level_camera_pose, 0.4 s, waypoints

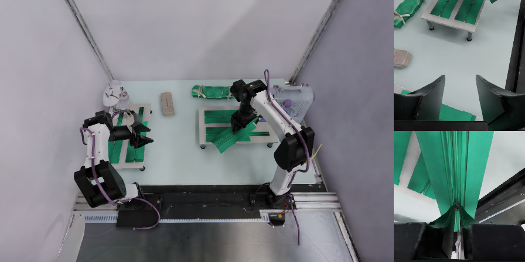R 160 769 462, 3 100 3, 60 1 -80, 8. L -227 745 429, 88 35 33, 35 -1 -94, 54. Camera 958, -2 86 51, 100 2 0
R540692365503600503560501420008 L443686357588535533535499406054

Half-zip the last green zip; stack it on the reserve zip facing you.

R548693371505600501525500403001
